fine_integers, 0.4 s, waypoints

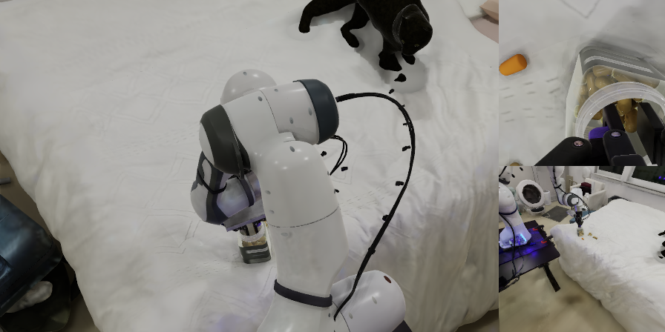R 527 -106 99, 1 -20 -98, 12 97 -20, 17. Camera -607 420 1454, 67 -31 -68, -42 -91 0
52682,-10630,9939,1914,31003,-3147,1657

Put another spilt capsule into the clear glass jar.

53710,-10928,14926,1968,31027,-3037,1671
